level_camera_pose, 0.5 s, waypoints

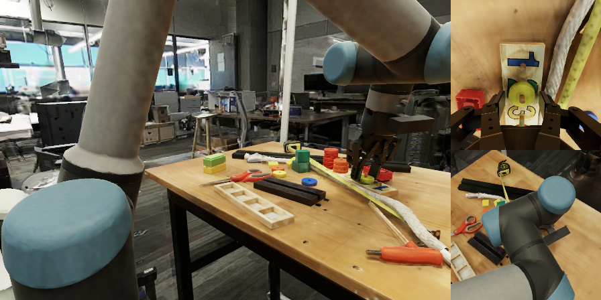R 327 208 610, -7 98 20, -94 0 -33, 45. Camera 244, -1 23 97, 100 3 0
R582552403493598520406500467045

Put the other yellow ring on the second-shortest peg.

R573537406493598520406500467045
